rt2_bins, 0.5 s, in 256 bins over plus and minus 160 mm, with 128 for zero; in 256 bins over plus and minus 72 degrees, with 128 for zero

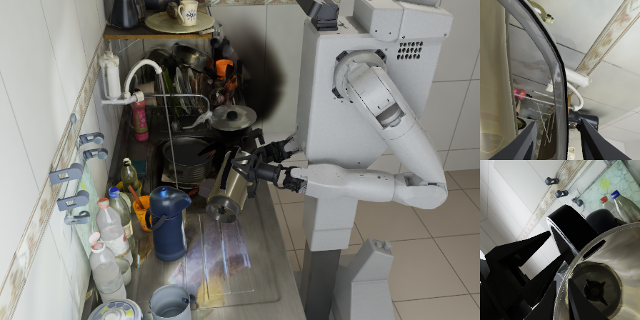R 317 -14 246, 73 63 27, 63 -46 -62, 10. L 376 53 274, 90 -43 4, 12 35 93, 38. Camera 491 1336 1174, -9 -82 -56, -99 10 0

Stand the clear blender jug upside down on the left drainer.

0 128 128 128 128 128 128 254 136 122 129 128 128 128 157
